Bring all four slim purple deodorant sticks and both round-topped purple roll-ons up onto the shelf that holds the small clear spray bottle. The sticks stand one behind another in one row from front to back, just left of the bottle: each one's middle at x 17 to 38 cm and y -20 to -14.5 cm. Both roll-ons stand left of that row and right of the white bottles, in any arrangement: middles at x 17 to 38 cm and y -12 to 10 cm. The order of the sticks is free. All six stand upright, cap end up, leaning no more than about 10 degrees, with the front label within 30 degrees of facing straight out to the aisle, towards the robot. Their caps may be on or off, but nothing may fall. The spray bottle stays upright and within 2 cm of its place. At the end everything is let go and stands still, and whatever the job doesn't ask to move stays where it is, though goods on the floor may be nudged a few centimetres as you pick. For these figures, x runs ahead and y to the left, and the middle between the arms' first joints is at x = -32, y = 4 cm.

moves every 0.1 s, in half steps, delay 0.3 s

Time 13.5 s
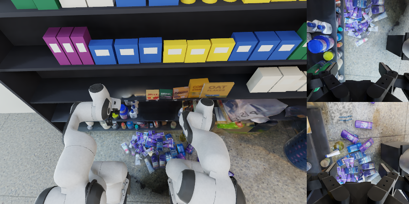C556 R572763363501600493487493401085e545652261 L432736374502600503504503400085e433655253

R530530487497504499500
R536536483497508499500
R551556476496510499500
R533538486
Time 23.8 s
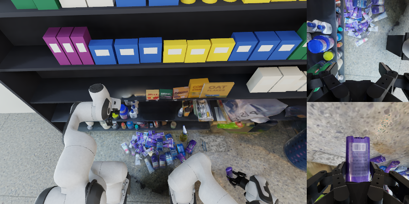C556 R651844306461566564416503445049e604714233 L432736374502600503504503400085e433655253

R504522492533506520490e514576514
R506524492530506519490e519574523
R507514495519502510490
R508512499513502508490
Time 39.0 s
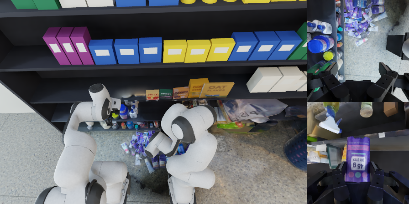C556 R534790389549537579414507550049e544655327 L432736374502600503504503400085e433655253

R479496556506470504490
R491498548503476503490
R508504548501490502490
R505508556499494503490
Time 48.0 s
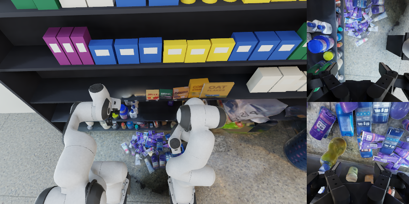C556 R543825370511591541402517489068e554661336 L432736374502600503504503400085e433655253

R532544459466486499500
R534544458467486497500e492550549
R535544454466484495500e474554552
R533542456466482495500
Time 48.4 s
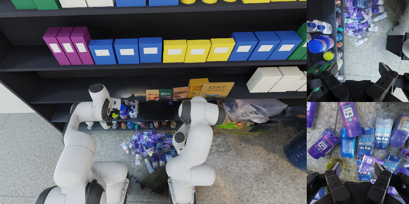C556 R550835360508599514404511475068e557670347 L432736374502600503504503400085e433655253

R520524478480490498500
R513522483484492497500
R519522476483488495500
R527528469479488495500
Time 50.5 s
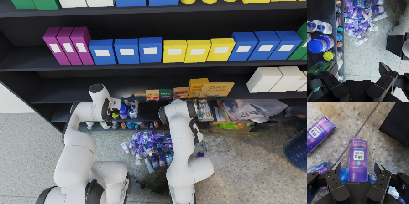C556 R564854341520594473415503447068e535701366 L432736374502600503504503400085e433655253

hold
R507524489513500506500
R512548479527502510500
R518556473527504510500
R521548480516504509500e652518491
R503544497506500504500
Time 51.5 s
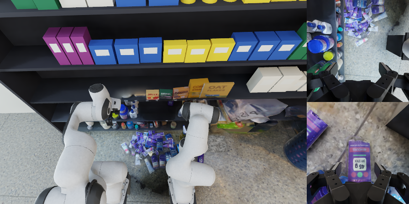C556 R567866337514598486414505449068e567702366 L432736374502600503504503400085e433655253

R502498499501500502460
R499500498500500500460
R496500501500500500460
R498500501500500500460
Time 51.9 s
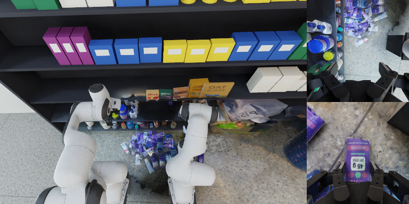C556 R567868337514598487414506449048e566705367 L432736374502600503504503400085e433655253

hold
hold
hold
hold
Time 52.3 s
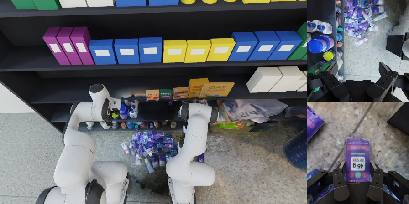C556 R567868337515598487414506449047e566705367 L432736374502600503504503400085e433655253

R500470500
R500440500
R501416502
R501418502
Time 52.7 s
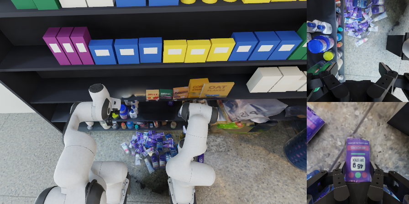C556 R567868337514598487414505449047e566703366 L432736374502600503504503400085e433655253

R499458498e491456480
R501488497e504486492
R503506497
hold
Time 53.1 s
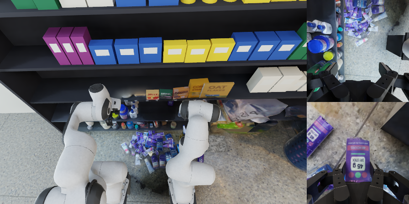C556 R567853337514598487414505449047e563691362 L432736374502600503504503400085e433655253

R498500505
R497500503
hold
hold
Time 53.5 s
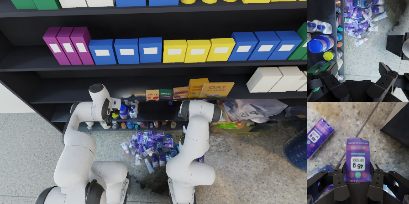C556 R567853337514598487414505449047e564690361 L432736374502600503504503400085e433655253

hold
R499456509509508490490
R496412518519518483490
R483388529527518480490
R478402533527518480490
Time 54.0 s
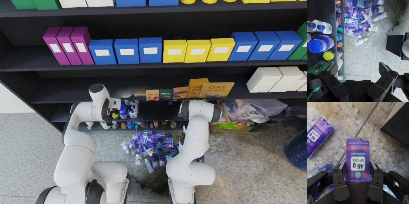C556 R567853337515598487414507450047e562687359 L432736374502600503504503400085e433655253

R479428541528516482490
R474432545528516484490
R466434548532514489490
R465440546533512492490
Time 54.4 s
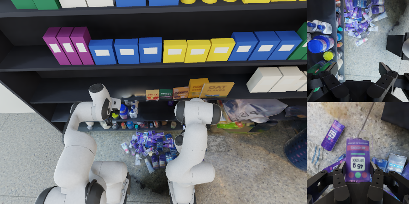C556 R564833345527596503410526465047e552667345 L432736374502600503504503400085e433655253

R464448549537510496490
R462452549535508498490
R458456549537506502490
R458458549538506506490
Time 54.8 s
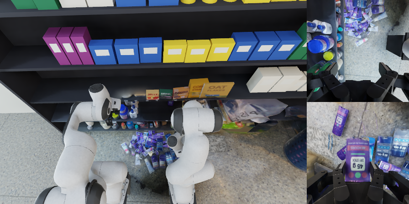C556 R557820355535591522410539483047e546656328 L432736374502600503504503400085e433655253

R460462548537504508490
R462464547535504509490
R462466547536504511490
R462466547537502510490
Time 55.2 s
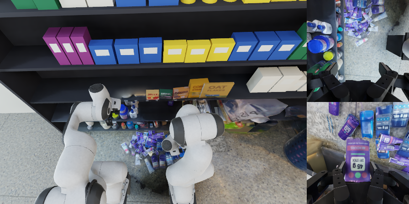C556 R548811366534583544408539498047e543651318 L432736374502600503504503400085e433655253

R463466545536502513490
R464466549536504513490
R467466550534502513490
R465466552536502513490
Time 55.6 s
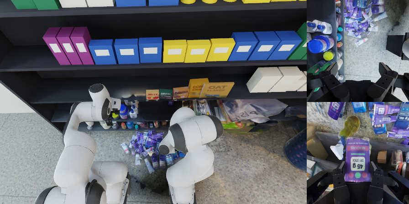C556 R540804377530572563405531510047e541650313 L432736374502600503504503400085e433655253

R471470555534502513490
R473470561534504513490
R484486538520502508490
R493488541517502507490
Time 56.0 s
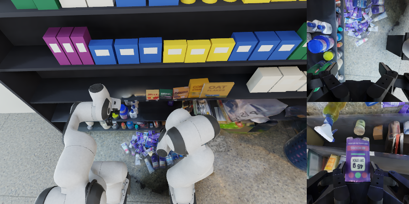C556 R533796387525556579403517519047e538650312 L432736374502600503504503400085e433655253

R496484554523502511490
R494484555522502509490
R505504551510500505490
R514506559507500502490
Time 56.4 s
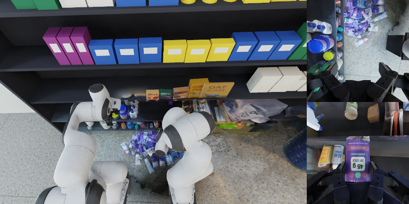C556 R530791397524543587403506523047e536651317 L432736374502600503504503400085e433655253

R518506570507500502490
R517514566
R512514564
R515510560
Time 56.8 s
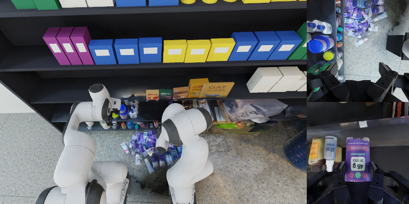C556 R532791409523535591403501524047e535655324 L432736374502600503504503400085e433655253

R516514564
R515514560
R515512560e494520530
R513512550e492518524
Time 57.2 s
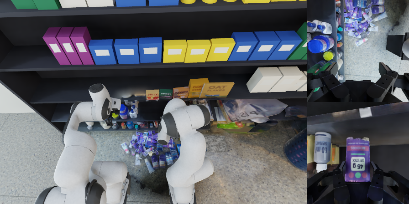C556 R535793421523534591403500524047e535659332 L432736374502600503504503400085e433655253

R507510538
R504510530
R509508526
R506506523
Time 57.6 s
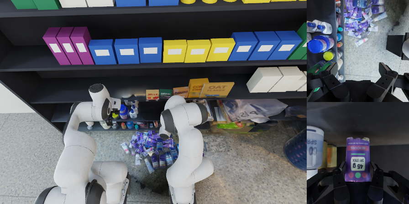C556 R537795432523534591403500524047e535662338 L432736374502600503504503400085e433655253

R503504514
R502506512
R504508511
R505510515
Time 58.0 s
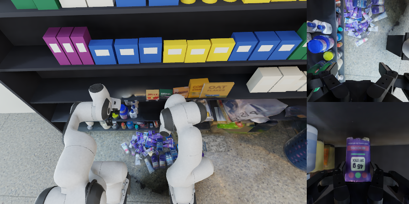C556 R538796437523534591403500524047e534664340 L432736374502600503504503400085e433655253

R505510515
R504508511
R502504506
hold
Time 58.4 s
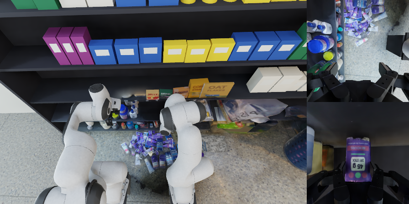C556 R539797439523534591403500524047e534666342 L432736374502600503504503400085e433655253

hold
hold
R501500502498500501521
R501500502498500501521
R501500502500500500521
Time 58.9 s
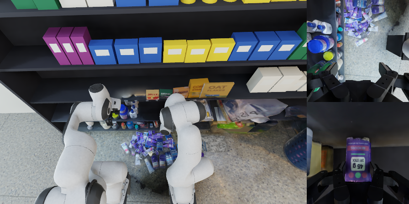C556 R539798440523535591403500524047e534666343 L432736374502600503504503400085e433655253

R500502500500500500514
R494498470500500500506
R486492443
R482486424
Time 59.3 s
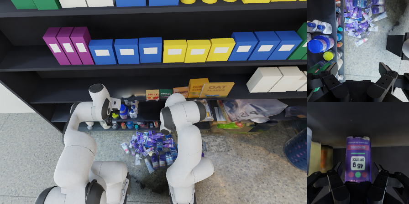C556 R539798440523535591403500524065e535666342 L432736374502600503504503400085e433655253

R480484426
R485488433
R486488431
R484486429
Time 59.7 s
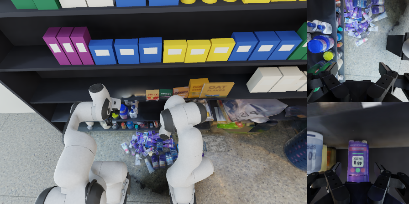C556 R536796429522535591403500524068e534663338 L432736374502600503504503400085e433655253

R481484428
R489490457
R496496457496502499500
R498504446489502500500
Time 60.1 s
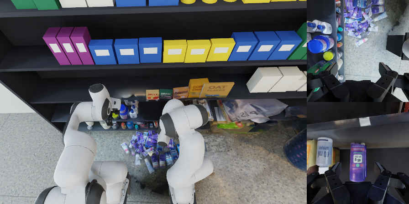C556 R533794415522535591403500524068e533658331 L432736374502600503504503400085e433655253

R494502428485502501500
R511510435481504500500
R530526447475504500500
R535528460477504500500
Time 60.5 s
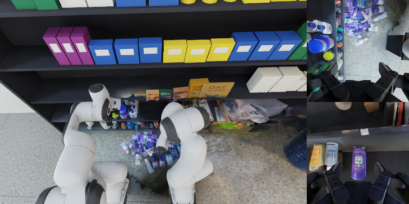C556 R531794404523540589403501524068e534655325 L432736374502600503504503400085e433655253

R537526466477502502500
R541530465473502501500
R542530468475502502500
R544528474477504502500
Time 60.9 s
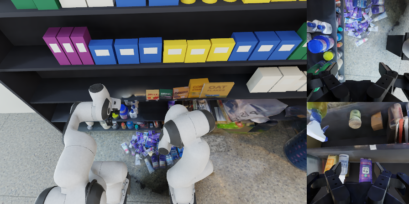C556 R536799394525553581404505526068e537653320 L432736374502600503504503400085e433655253

R541534471475504500500
R542532475477504500500
R544532480477502502500
R544536474473502503500
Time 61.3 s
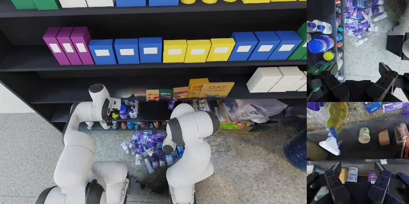C556 R545806386526567569404509527068e541652321 L432736374502600503504503400085e433655253

R545532476475504502500
R544530480475504502500
R541534473473502503500
R543532477475502502500
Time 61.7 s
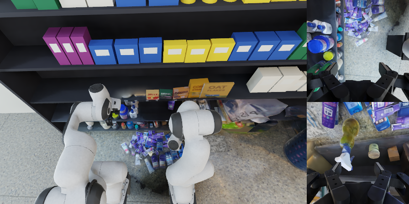C556 R554813380527579555405513528068e544654326 L432736374502600503504503400085e433655253

R548532479477504502500
R542532475474504505500
R544532474476502504500
R549532476476502504500
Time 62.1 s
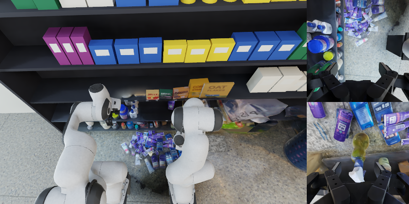C556 R563819375527587540405516527068e548658333 L432736374502600503504503400085e433655253

R546532473476504504500
R544532474476504504500e542534536
R548532475477502506500e554534532
R550532468475504509500
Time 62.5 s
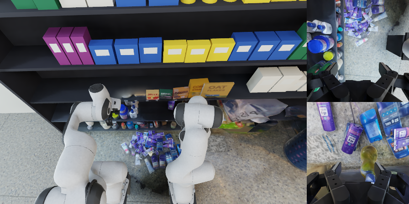C556 R572825369525594524405518526068e552663340 L432736374502600503504503400085e433655253

R553536469477504508500
R545538476480500509500
R543536470479500512500
R555536464479502512500
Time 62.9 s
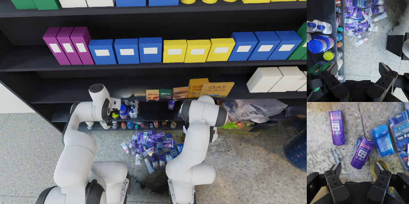C556 R582831362521597509405518526068e560669346 L432736374502600503504503400085e433655253

R536522481487502507500e535534515
R528524482490502508500
R529526475487500511500
R549538464481500513500
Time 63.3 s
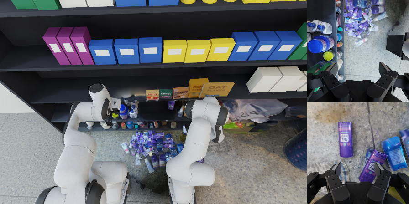C556 R593839355514599493404515524068e569681354 L432736374502600503504503400085e433655253

R538530480488500508500
R518522490492500507500
R507518491492500507500
R516524484490500508500
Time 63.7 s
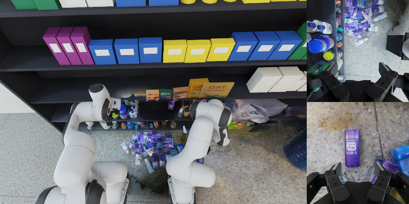C556 R600845349507598483403511524068e576690357 L432736374502600503504503400085e433655253

R517524488494500506500
R510514492496500506500
R507510495496500506500e499522509
R507512495495498504500e494524513
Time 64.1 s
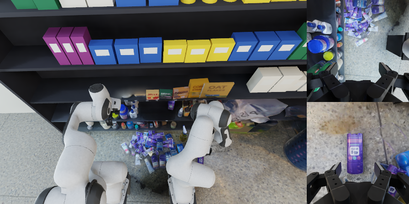C556 R602850346503597477403508523068e579698359 L432736374502600503504503400085e433655253

R507512495
R507510495497500503500
R508508497
R506506498
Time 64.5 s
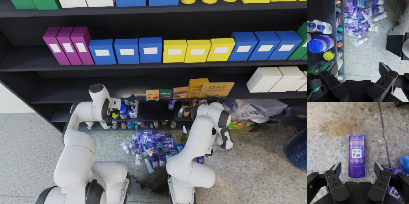C556 R604852345500597475403506522068e581702361 L432736374502600503504503400085e433655253

hold
R497500503
hold
hold
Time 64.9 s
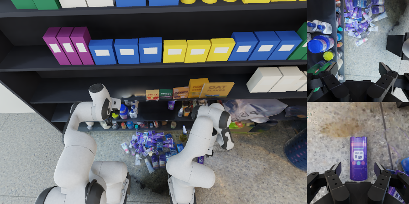C556 R605854343498596473403505522068e582705361 L432736374502600503504503400085e433655253

hold
R501528491
R500558483501500504500
R498556484
R500544489
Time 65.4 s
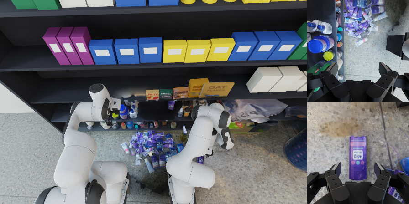C556 R605854344499596474403505522068e583706361 L432736374502600503504503400085e433655253

R503528497
R495536498
R494542489
R501524496501500502460
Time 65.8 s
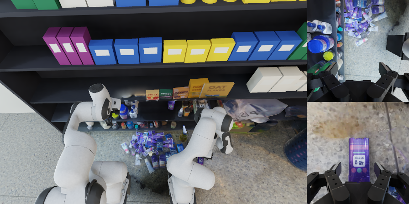C556 R605863340497597474403503522068e588712360 L432736374502600503504503400085e433655253

R503506501501500502460
R501498502500500500460
R498500501500500500460
R499500498500500500460
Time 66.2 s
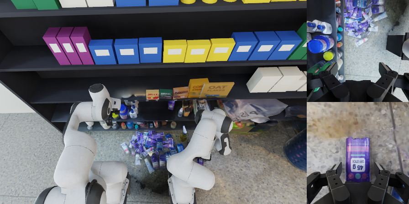C556 R605869339497597474402503522061e589717360 L432736374502600503504503400085e433655253

R499500498500500500460
R499500498500500500460
hold
hold
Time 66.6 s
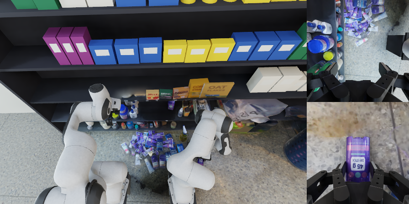C556 R605869340497597474402503522048e589716360 L432736374502600503504503400085e433655253

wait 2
R500470500
R500440500
R501418502
R501420502
R497458499
R499488496
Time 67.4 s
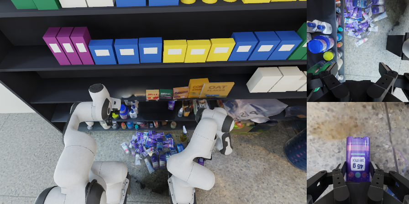C556 R605862340497597475403502522048e589711359 L432736374502600503504503400085e433655253

R501506497
hold
R501500504
hold
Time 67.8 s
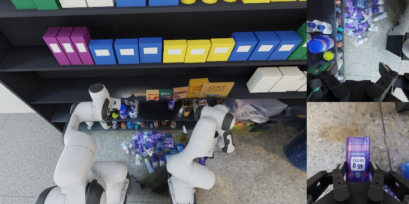C556 R604854339497597474402503522048e586703358 L432736374502600503504503400085e433655253

hold
hold
hold
hold
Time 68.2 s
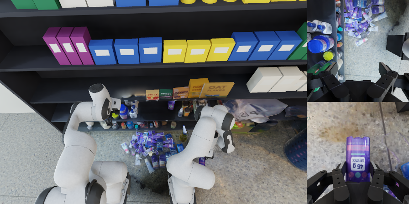C556 R605854340497597474402503522048e586703358 L432736374502600503504503400085e433655253

hold
R490464508507498485490
R477426514515498471490
R455406524521496463490
R445420526520496466490
R445444532520496467490
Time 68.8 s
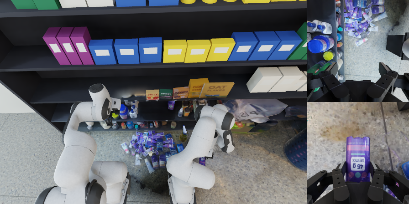C556 R604851341503597477403508522048e583699357 L432736374502600503504503400085e433655253

R438446535523496469490
R432438541529494473490e418414436
R429440540530494477490e434422426
R434442540531496481490
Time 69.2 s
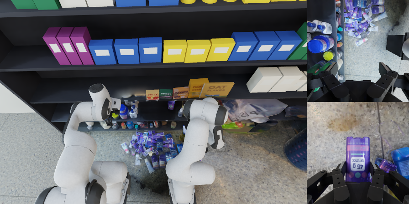C556 R593836348526596493406527522048e563676351 L432736374502600503504503400085e433655253

R430446544535494484490
R432454543533494491490
R444460533530496494490
R464468525524498496490
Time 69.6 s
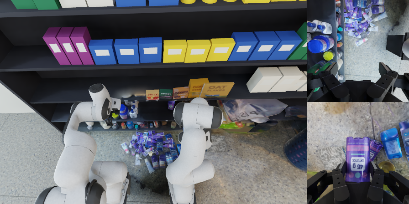C556 R579824358540590516410536525048e550661338 L432736374502600503504503400085e433655253

R459468527527498497490
R451468530527496499490
R457470528523496500490
R459470527523496500490
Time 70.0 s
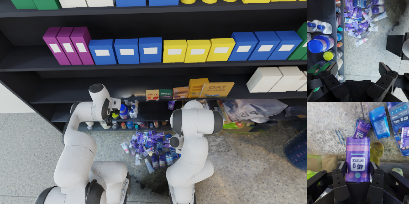C556 R568816366543583535411533530048e545655327 L432736374502600503504503400085e433655253

R459466529528496501490
R461470527525496500490
R461472522524494502490
R464468532528494501490
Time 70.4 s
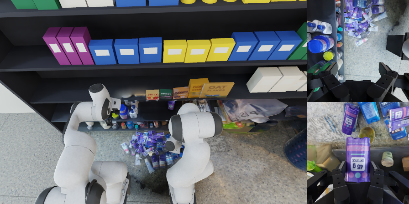C556 R558810373541576551409527533048e543652321 L432736374502600503504503400085e433655253

R464470530524494502490
R464472523523494500490
R465468533526494501490
R464470532524492502490
